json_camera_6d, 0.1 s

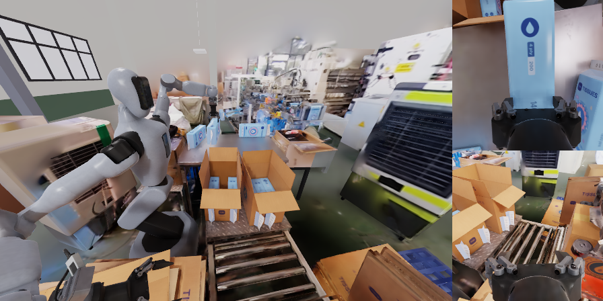R -140 364 386, 69 33 65, 53 39 -76, 90. L -118 -261 1346, -1 85 53, -100 -5 7, 73. Camera 682, 0 -88 -47
{"right": {"position": [-0.140, 0.364, 0.386], "rotation": [0.503, -0.860, -0.089, 0.526, 0.387, -0.757], "gripper": 0.090}, "left": {"position": [-0.118, -0.261, 1.346], "rotation": [-0.087, 0.531, -0.843, -0.996, -0.051, 0.070], "gripper": 0.073}}

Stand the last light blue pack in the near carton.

{"right": {"position": [-0.140, 0.364, 0.386], "rotation": [0.503, -0.860, -0.089, 0.526, 0.387, -0.757], "gripper": 0.090}, "left": {"position": [-0.105, -0.277, 1.285], "rotation": [-0.087, 0.544, -0.834, -0.996, -0.040, 0.078], "gripper": 0.034}}
